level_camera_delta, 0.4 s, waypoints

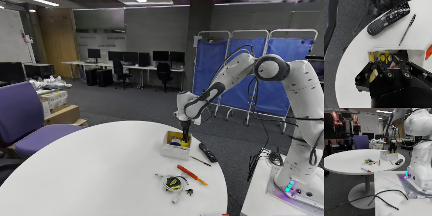R 192 596 926, 16 99 0, -24 4 -97, 50. Camera 681, 1 37 93, 100 -4 0

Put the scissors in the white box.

R498518510504499501465
